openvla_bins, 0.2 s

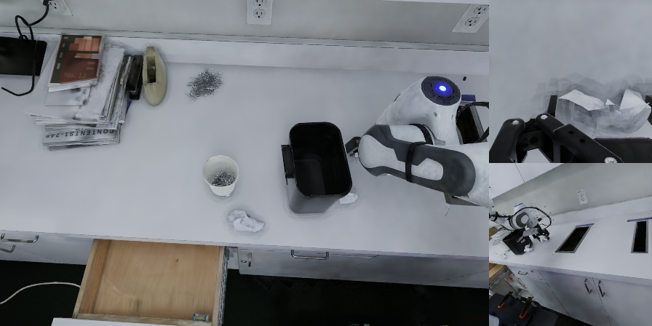R 345 -34 891, -2 29 96, -99 15 -6, 86. Camera 792, 0 -45 -89

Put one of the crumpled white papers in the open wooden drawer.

128 128 128 127 129 128 131
